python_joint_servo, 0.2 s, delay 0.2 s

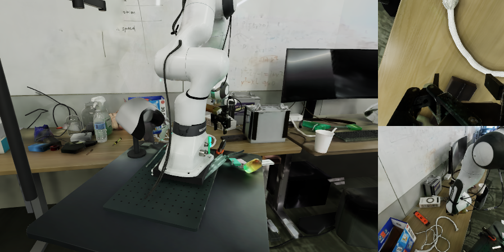R joints 1 32 -4 -139 3 174 31, 485 -35 78, 6 -3 -100, 59 81 1, 76. Camera -705 -222 525, 90 29 -33, 31 -95 0
arm.servo_j([0.018, 0.551, -0.068, -2.419, 0.044, 3.044, 0.538])
arm.gripper.move(0.076)

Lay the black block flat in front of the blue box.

arm.servo_j([-0.014, 0.606, -0.089, -2.205, 0.133, 2.829, 0.673])
arm.gripper.move(0.088)
